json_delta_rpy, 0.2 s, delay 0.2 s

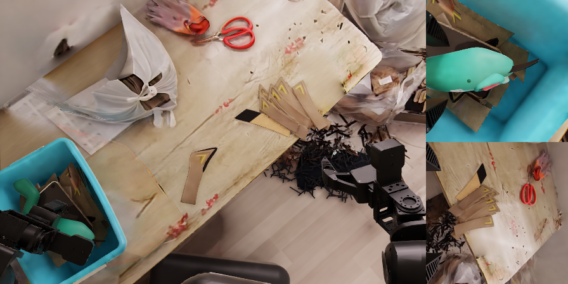R 383 -232 223, 64 29 -71, 41 -91 -1, 94. L 148 408 137, 4 13 -99, -96 29 0, 68. Camera 179 36 1074, 22 2 -97, 11 -99 0

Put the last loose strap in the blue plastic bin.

{"left": {"position": {"x": 15.8, "y": -23.9, "z": 33.6}, "rotation": {"roll": -0.3, "pitch": 0.9, "yaw": -2.6}, "grip": 0.73}}
